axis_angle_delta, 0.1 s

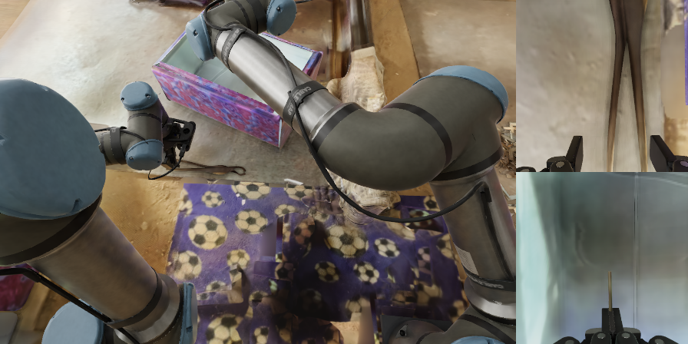R 709 133 203, 4 10 -99, 92 -39 0, 2. L 491 335 44, 4 0 -100, -100 8 -4, 60. Camera 73 3 806, 44 8 -89, 9 -100 -4

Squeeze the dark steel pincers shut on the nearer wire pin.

right position: 3.8 -0.7 -7.7; rotation: 0.06 0.01 -1.00 0.3; gripper: 0.0
left position: 0.0 0.0 0.0
